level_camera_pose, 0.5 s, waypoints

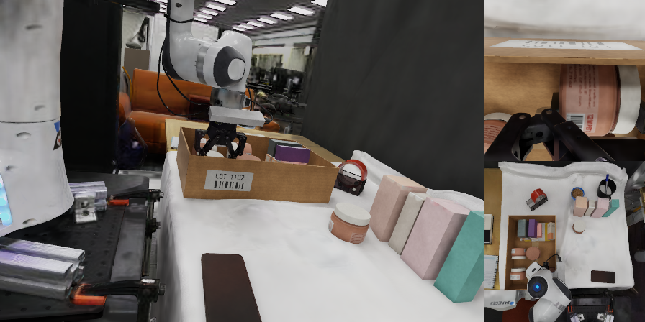R -23 268 744, 0 100 0, -96 0 -29, 70. Camera 347, 6 31 95, 98 -19 0
R494567436500600500404500471070

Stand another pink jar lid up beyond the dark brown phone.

R492546435499600500404499473030
